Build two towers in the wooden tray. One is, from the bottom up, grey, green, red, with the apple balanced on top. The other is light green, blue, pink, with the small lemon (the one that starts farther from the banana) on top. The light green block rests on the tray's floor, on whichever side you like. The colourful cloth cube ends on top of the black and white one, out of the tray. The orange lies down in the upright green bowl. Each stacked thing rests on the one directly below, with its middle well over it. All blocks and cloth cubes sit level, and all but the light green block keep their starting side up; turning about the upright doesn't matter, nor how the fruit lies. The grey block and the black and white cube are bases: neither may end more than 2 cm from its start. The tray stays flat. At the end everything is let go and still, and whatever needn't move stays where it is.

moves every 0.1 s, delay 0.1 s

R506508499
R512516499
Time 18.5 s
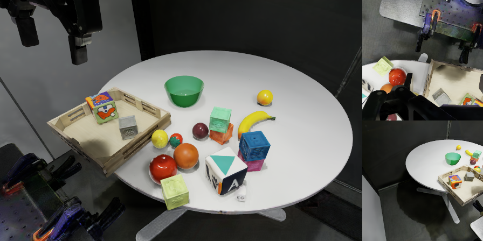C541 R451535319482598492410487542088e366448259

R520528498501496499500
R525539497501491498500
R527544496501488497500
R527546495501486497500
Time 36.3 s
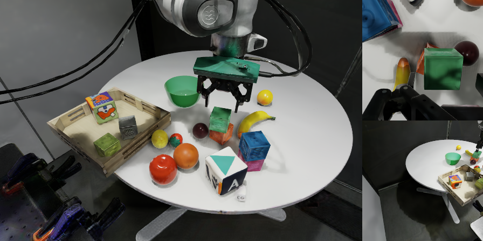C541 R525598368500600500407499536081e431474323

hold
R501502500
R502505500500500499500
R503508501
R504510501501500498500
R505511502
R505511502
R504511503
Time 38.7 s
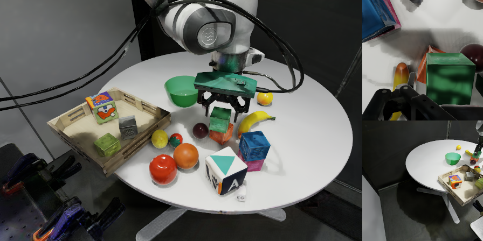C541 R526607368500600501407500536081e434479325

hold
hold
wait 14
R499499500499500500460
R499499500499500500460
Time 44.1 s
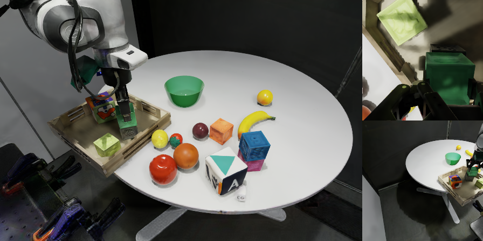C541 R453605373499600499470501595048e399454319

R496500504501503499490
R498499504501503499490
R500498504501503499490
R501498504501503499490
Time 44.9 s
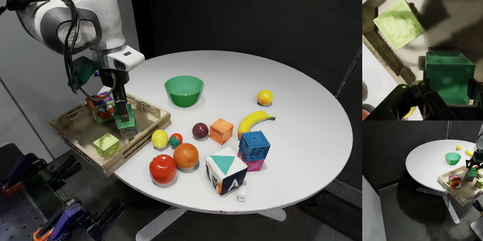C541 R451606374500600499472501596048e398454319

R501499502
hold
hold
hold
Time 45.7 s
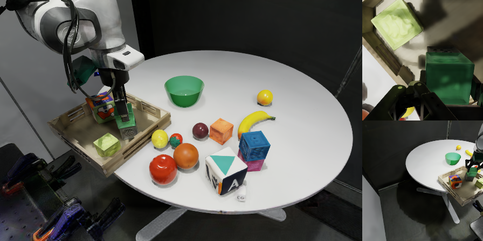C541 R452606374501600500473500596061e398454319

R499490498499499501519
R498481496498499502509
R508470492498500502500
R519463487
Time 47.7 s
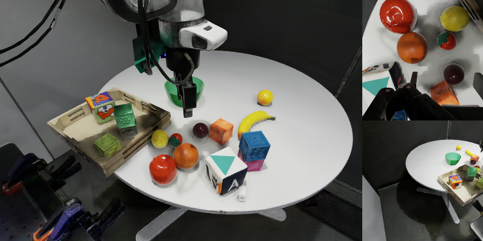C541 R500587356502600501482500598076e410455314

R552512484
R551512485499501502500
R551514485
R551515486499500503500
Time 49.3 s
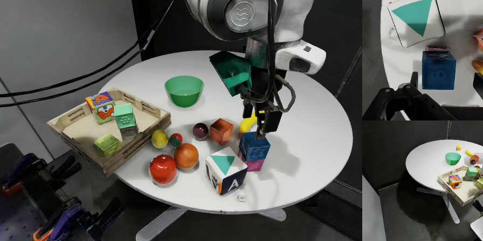C541 R540592341503600499488502599076e433474320

R511516499501498503500
R509515499501498503500
R506513500501498503500
R504512501502498503500
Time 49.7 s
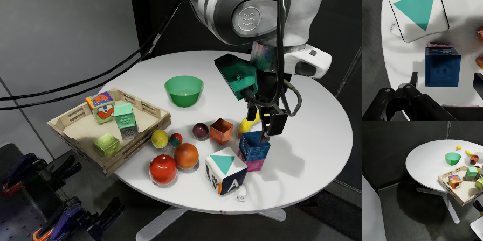C541 R542594340503600498488502599076e435476320

R502511502502498503500
R501510502502498503500
R501510501501498503500
R502509500
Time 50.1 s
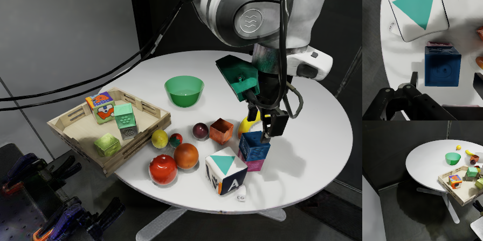C541 R543595340502600499488501599076e436477320

R502507500
R502504501
R500501501
hold
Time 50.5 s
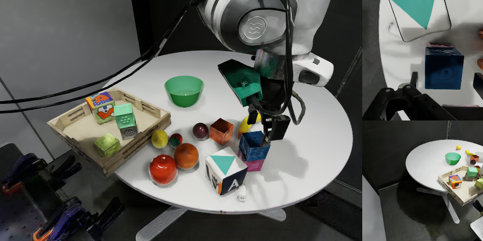C541 R543597340500600500487500599076e437479320

R499498500
R499498500
R498498499
R498498499
R498498499
R498498499
R498498499
R498498499
R498498499
R498498499
R498498499
R498499499
R498499499
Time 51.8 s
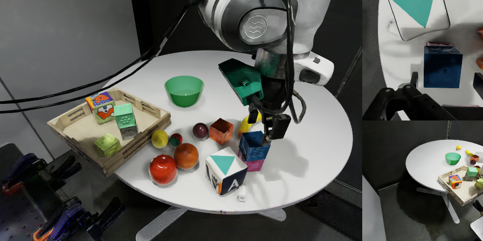C541 R544597341500600500486500599076e438480320

R498500499
R498501499
R498501499
hold
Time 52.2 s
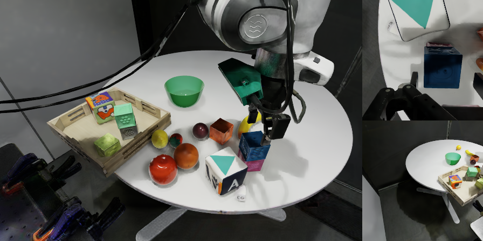C541 R543597340500600500487500599076e437479320

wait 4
R501503500
R502506500
R503509500500500498500
R504511500
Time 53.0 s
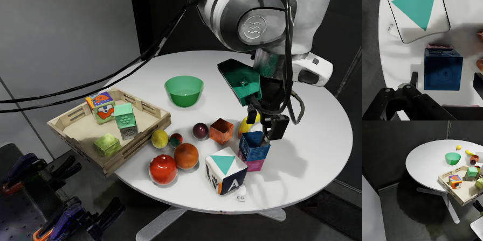C541 R543597340500600500487500599076e437479320

R505513501
R505514502
R506515503
R507516503
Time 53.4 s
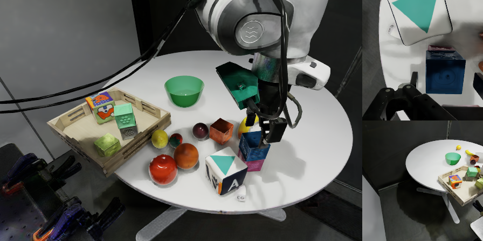C541 R542599340500600500487501599076e437479320

R507518503
R507519502
R506519502
R506519502501500500500
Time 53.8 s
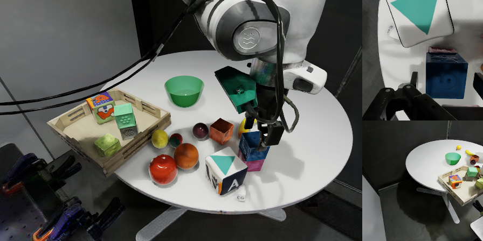C541 R542601339500600499487501599076e438480321

R506518503
R507516503
R508513503
R509510503
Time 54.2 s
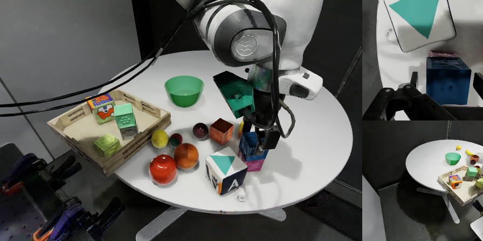C541 R541604339499600498487502599076e438481321

R510509504
R510508504
R510508504
R510508503
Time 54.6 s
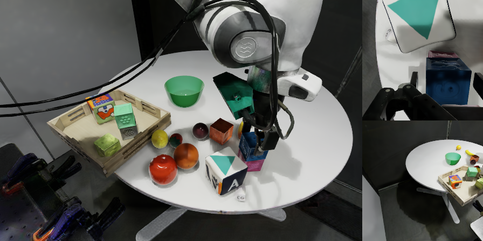C541 R541605340499600499487501599076e439482321

R509506502
R507503501
R504501501
R501499501
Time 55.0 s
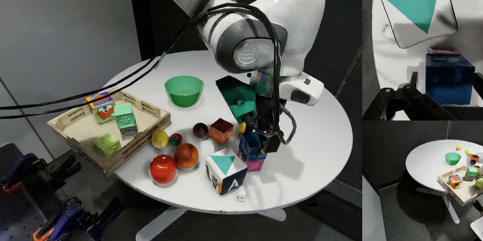C541 R543607340500600500487500599076e440484321

R499498501
R498498501
R498499500
R497499499
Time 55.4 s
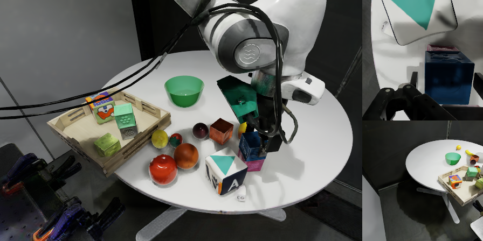C541 R544607340500600500487500599076e440484321

R497499499
R497499499
R497499499
R497499499
R497499499
R497499499
R497499499
R497499499
R497499499
R498499499
R498499499
R499499500
R499498500
R499498500500500500460
R499499500500500500460
R499499500500500500460
R499500500500500500460
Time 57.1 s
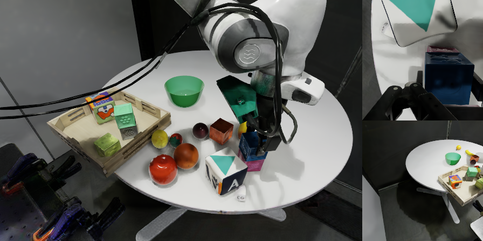C541 R543606340500600500487500599059e440484321

R499500500500500500460
R500502500500500500460
R499491501499500501460
R498481501499500503460
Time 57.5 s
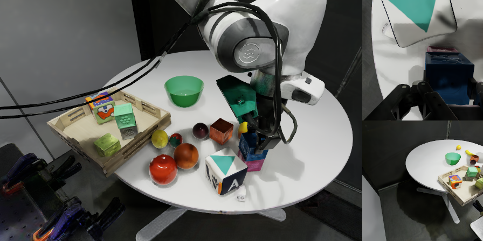C541 R543606340500600500487500599048e440483321

R494469502
R493460501
R483461501498498500490
R470467500498497499490
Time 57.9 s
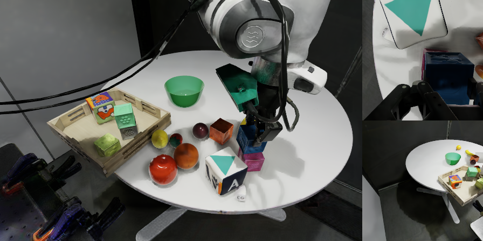C541 R541599342497600501486498599048e438480320

R464475499497496499490
R457481499498494499490
R456483499498492498490
R455485498498490497490
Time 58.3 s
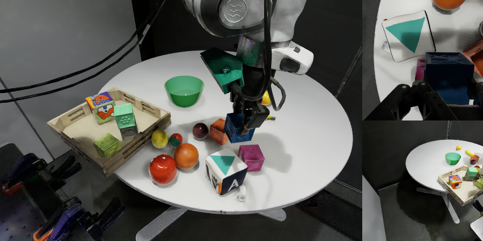C541 R531592344495600501482498598048e430471319

R454485498499489496490
R454485499499489496490
R455485499500489496490
R455486499500488496490
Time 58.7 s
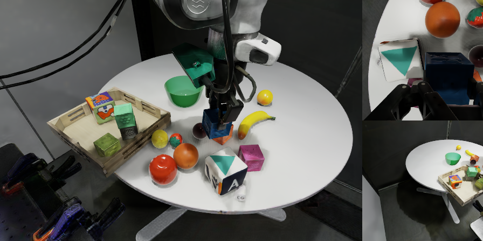C541 R516589346495600500472499596048e421462316

R456487499500488495490
R457488499500488495490
R457488500500489495490
R457489501501489495490
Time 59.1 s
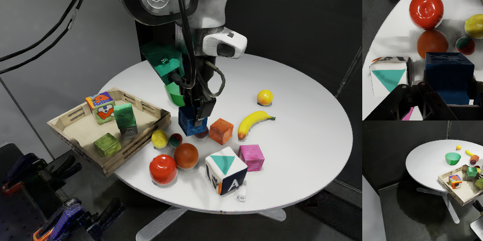C541 R501587347496600500460499592048e413455311

R459489502501489495490
R459490503501489495490
R459490504501489495490
R460490505501490495490
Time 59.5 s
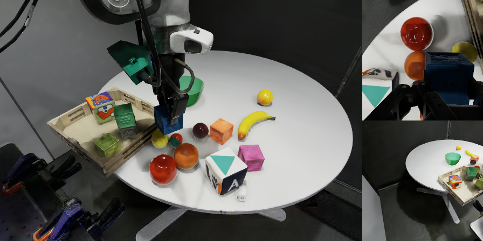C541 R486587348496600499449499586048e405450304

R460492506502490496490
R460493507502491496490
R460494507502491496490
R461495508502491495490
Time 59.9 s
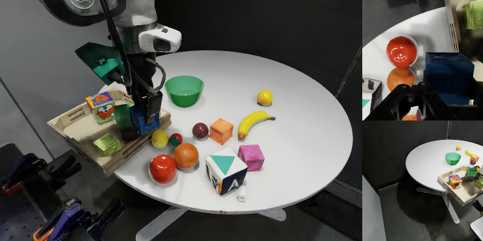C541 R471587349496600499439498579048e399446297

R461497508502492495490
R462498509502492495490
R463502509502492495490
R465505510502492495490
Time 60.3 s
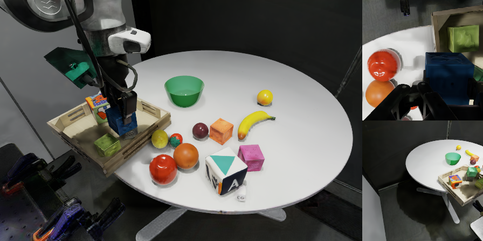C541 R456588350496600499430498571048e394445292

R466508510502492496490
R473515510502494496490
R481519510502497496490
R489520510502499496490
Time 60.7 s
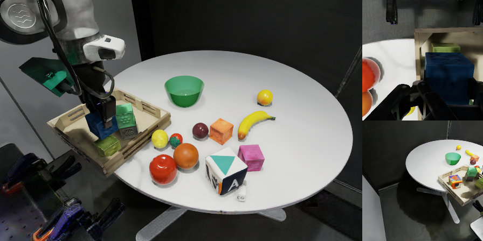C541 R442593351497600499423498564048e391444290

R497517510502500496490
R504517511502502496490
R509516512501503497490
R511515512501503497490
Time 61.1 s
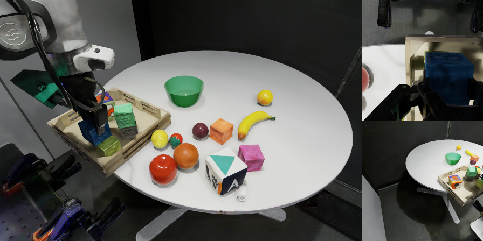C541 R437598350498600499421499561048e392445293

R512514513501503498490
R513513513502503498490
R513512513502502498490
R514512513502501497490
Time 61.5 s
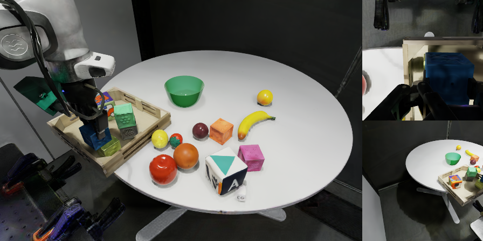C541 R437602350498600499422499563048e394445297

R514511513501501497490
R514508513501501497490
R513505513501501498490
R514503514502501498490
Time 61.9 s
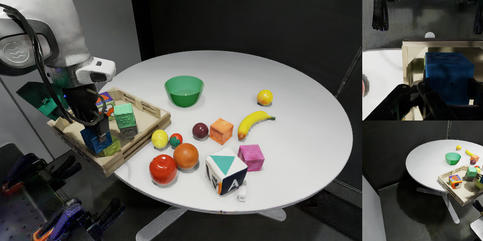C541 R437605350498600499422499562048e395446300

R514501515502501498490
R515501515502501497490
R515500515502501497490
R513501512
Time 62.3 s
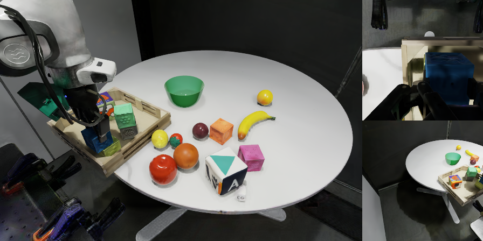C541 R438605351499600500422499562048e395447301

R509502508
R505502504
R502501501
hold
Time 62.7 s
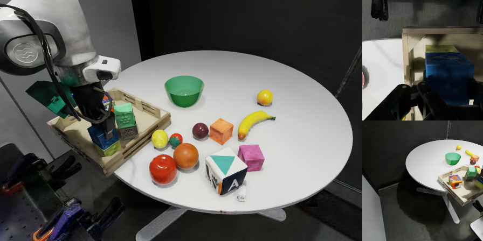C541 R440605353500600500422500563048e396447304

hold
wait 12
R498499499
hold
hold
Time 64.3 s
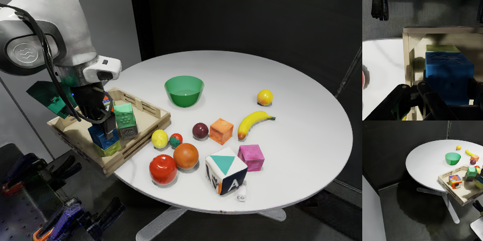C541 R441605353500600501423500563048e396447304

hold
hold
hold
hold
R500501500499500500536
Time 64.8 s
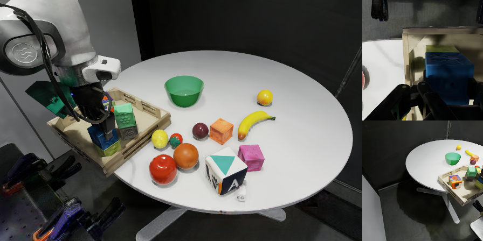C541 R440605353500600501423500563048e396447303

R500501500499500500536
R500501500499500500536
R500501500499500500528
R499491498498500501519
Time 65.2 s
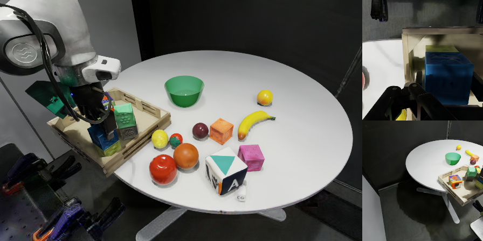C541 R440605353500600501423500564070e396447303

R497482496497500502509
R495467505498501502500
R495454514499503501500
R493455527501505500500
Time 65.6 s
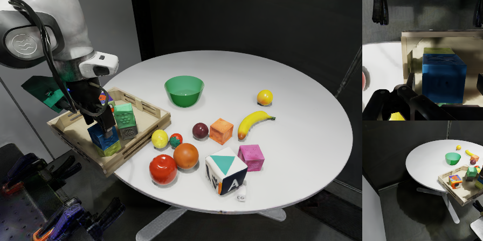C541 R439601353499600498423501564084e394446299

R489462536501506500500
R485472541501507500500
R484485545499507500505
R484494547499508500505
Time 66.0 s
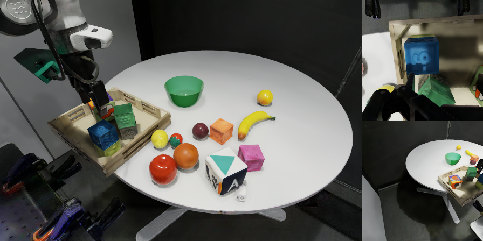C541 R436590363501600501427500568084e390444292

R484500550499508501505
R489505537499506502500
R488511538498507502500
R488515541498507502500
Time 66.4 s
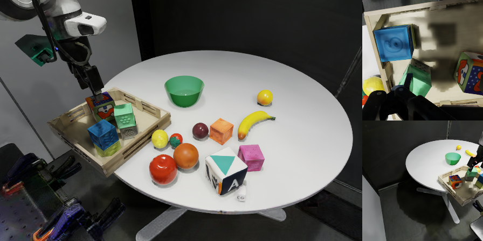C541 R432587374502600502432500573089e389445296

R485518547498508502500
R483524550498509502500
R484528547498508502500
R487529542498508502500
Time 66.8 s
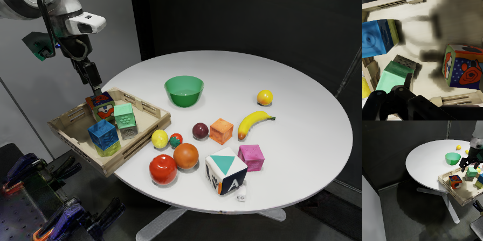C541 R428589385502600501437500578089e390447304

R490528537499507502500
R494522528500505502500
R495522523500504502500
R496521518500503502500
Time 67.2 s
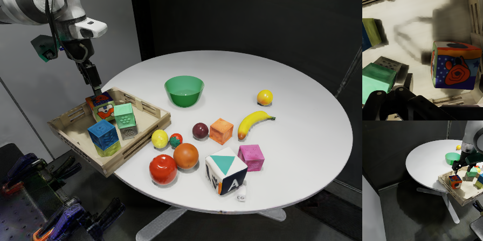C541 R425595393502600500441501581089e392450313

R496521516
R496520515
R496520514
R496519514
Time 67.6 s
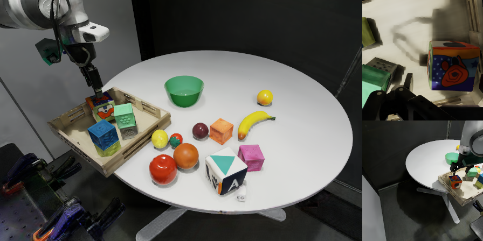C541 R425598395501600500443501582089e392452317

R496519513501502501500
R496518513
R496515511
R496512510
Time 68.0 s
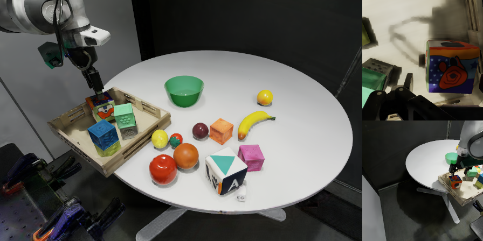C541 R425601396501600500443501582089e393453320

R497510509
R497509509
R497509508
R497508507
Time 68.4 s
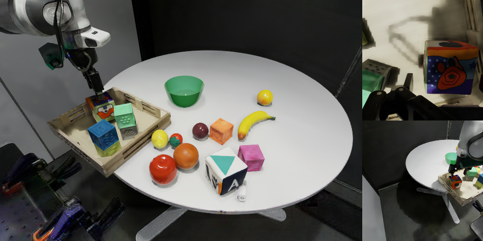C541 R424602397501600500444500583089e393454321

R499507505
R501504502
R502501500
R503499499
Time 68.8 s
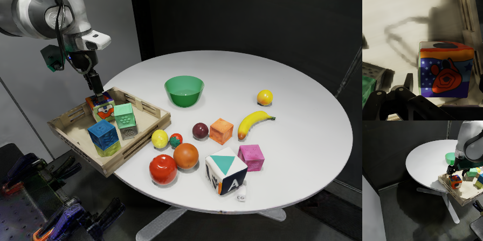C541 R423604399500600500445500583089e393455324

R502497498
R502497498
R500498498
R499498498
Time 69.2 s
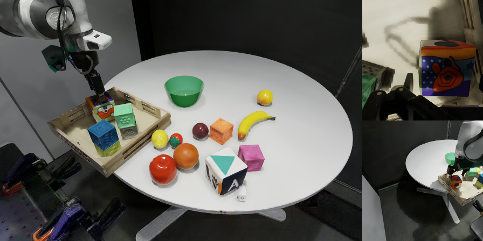C541 R424604399500600500444500583089e393455324

R499498499
R499498499
R499498498
R499498498
R499498498
R499498498
R499498498
R499499498
R499499497
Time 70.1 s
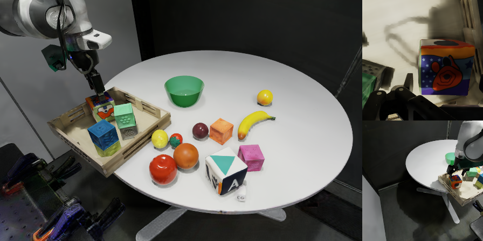C541 R424604399501600501444500583089e393455324

R499500497
R499500498
hold
hold
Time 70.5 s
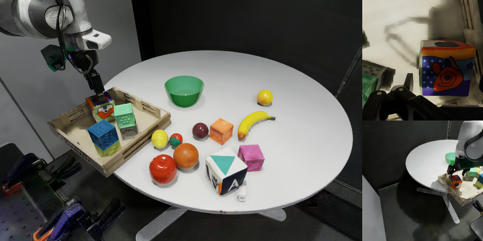C541 R424603399501600501444500583089e393455323

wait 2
R500503501
R500506502500501500500
R500508503
R500511505501502500500
R500511505
R501514506
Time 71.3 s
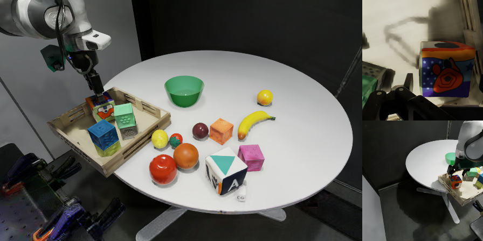C541 R423604398500600501445499583089e393455324

R501516506
R501518506
R501519506
R501519506
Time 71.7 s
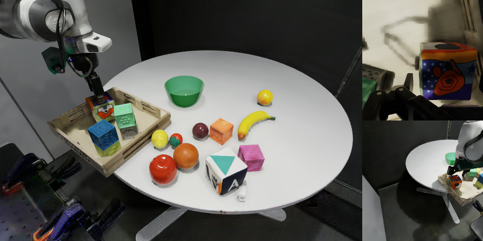C541 R423606398500600501445499584089e393456325

R501519506
R500519506500500499500
R500519506
R500519506
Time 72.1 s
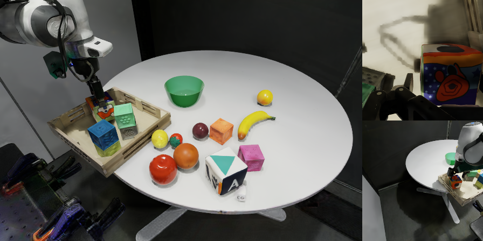C541 R423609397500600500445500584089e394457327

R501517507500500500500
R502514508
R502511509
R502509510
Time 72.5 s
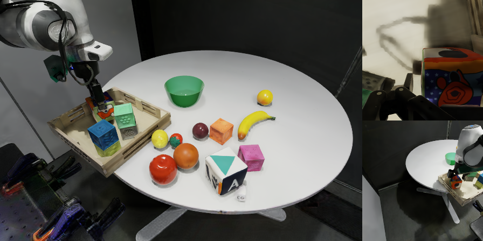C541 R423611397500600499445501584089e394458328

R502509510
R502509510
R502509509
R501507507
